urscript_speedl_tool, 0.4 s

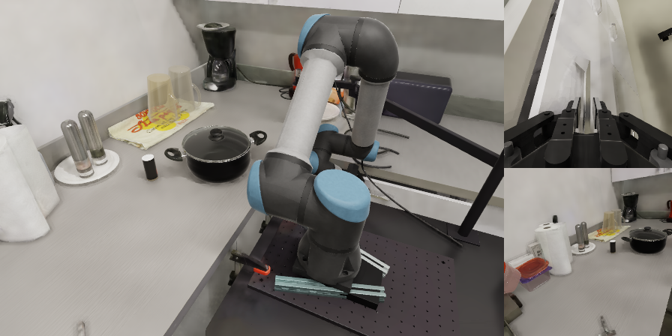R 432 758 904, 83 56 7, -34 60 -73, 16. Camera 675, 0 58 82, 100 0 0

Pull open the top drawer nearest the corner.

speedl(in_tool([0.012, 0.003, -0.011, 0.00, -0.01, 0.00]), a=5)
rq_move(206)
